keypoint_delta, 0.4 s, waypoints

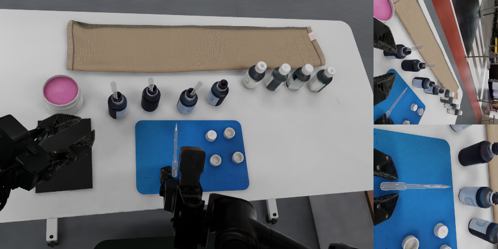R 127 837 219, 1 79 61, 100 0 -2, 23. L -89 663 252, 57 47 67, 76 0 -65, 35. Camera 855, 17 91 38, 98 -18 0

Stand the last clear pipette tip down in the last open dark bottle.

R499502501505499500496499500 L501500500503499497496500503
